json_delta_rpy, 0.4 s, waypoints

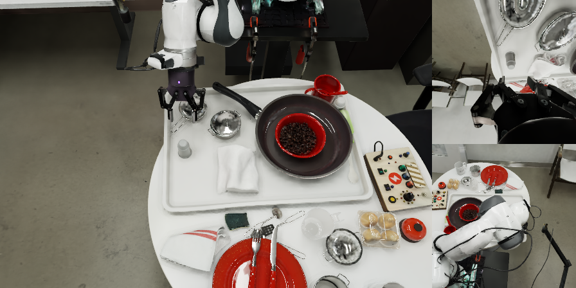R 515 -358 153, 56 -4 -83, 9 100 1, 64. Camera 1022 -256 980, -46 0 -89, 1 100 -1

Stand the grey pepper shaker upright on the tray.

{"arm": {"position": {"x": 1.5, "y": -2.2, "z": -3.9}, "rotation": {"roll": 0.1, "pitch": 0.5, "yaw": -1.5}}}
